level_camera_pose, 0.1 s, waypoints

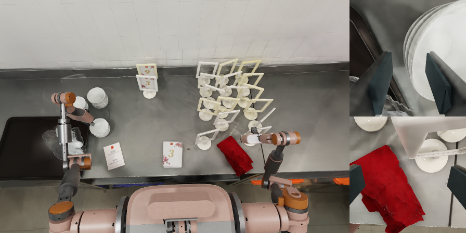R 408 1108 344, -3 95 31, 100 1 6, 78. L -510 1182 458, 20 98 -6, 93 -21 -29, 32. Camera 1277, 0 92 39, 100 0 0
R602777336497595531600501506078 L373796365520598494593479471032

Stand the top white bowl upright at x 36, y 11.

L373797364520598493593479471000
